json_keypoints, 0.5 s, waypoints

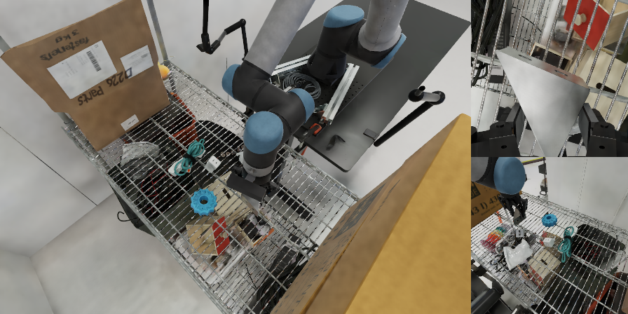R 619 130 97, 0 0 -100, 25 -97 0, 43. Camera 887 294 781, -40 -35 -85, -66 75 0
{"arm": {"points": [618.9, 130.1, 216.7, 611.3, 160.6, 96.6, 627.2, 99.2, 96.8]}}

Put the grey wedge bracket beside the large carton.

{"arm": {"points": [611.5, 273.4, 174.1, 606.2, 294.6, 54.1, 617.4, 251.9, 54.2]}}
